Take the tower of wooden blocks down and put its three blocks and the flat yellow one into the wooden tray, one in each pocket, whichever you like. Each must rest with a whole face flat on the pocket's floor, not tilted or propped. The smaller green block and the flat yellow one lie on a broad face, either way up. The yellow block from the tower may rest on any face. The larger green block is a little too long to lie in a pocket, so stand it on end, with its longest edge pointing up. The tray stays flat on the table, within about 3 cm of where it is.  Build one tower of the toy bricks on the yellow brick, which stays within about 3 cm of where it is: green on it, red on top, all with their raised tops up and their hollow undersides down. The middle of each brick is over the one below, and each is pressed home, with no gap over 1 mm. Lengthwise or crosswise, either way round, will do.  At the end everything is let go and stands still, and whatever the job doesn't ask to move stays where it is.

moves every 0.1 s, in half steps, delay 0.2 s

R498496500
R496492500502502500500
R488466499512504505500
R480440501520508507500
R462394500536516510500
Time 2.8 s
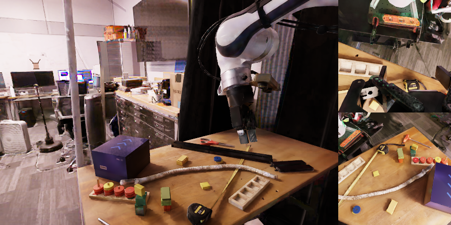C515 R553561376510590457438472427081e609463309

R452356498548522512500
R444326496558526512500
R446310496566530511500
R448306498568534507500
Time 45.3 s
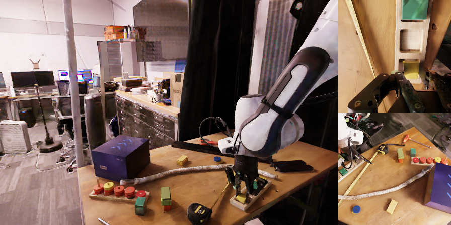C515 R556615388500600500566500425030e599465321

R498494502
R498484502
R498474502
R498464500
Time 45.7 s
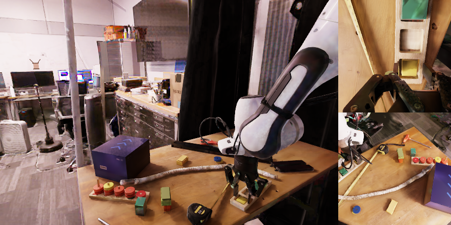C515 R556615388500600500566500424043e599465321

R500434498
R502404494
R494390494498502498538
R488386492500504498538
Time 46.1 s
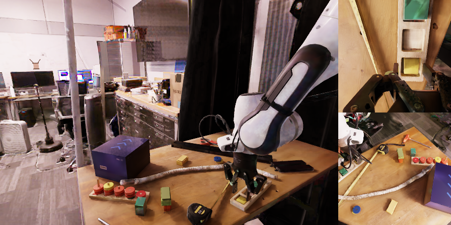C515 R555612389500600500565501424043e600464319

R454416490500514498537
R424446487500524496528
R381472485498536494520
R346490486496544494512
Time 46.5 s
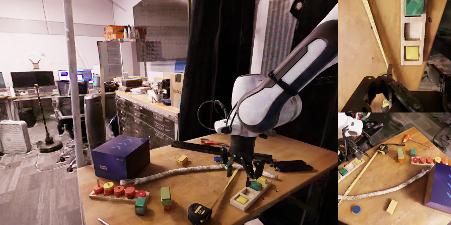C515 R550599389498600501561502421065e606463311

R322498488496550494500
R314506494494554494500
R312508498494556494500
R314510502492556494500
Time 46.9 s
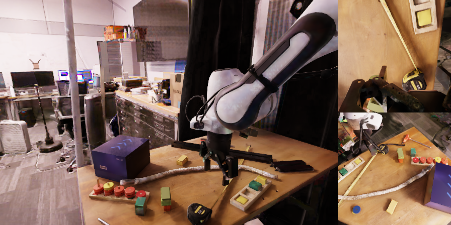C515 R528595386498600503542503409081e599464314

R336508505492550494500
R358508508494544494500
R403520510494530496500
R442530510496520494500
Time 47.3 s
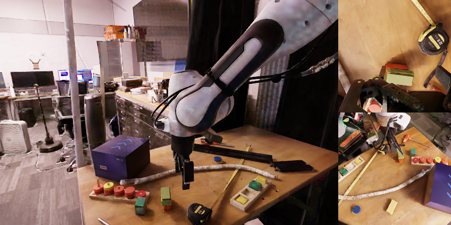C515 R501596384498600502516502401081e584468323

R476532509496510494500
R492526508498506496500
R498512506
R498500506
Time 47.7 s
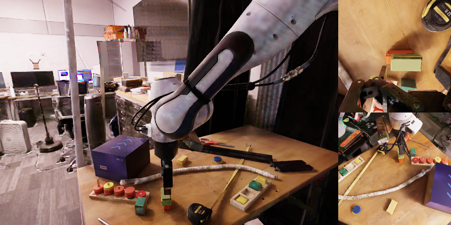C515 R491601384499600500506500400081e576472328

R498494506
R498492508
R498492506
R498492506
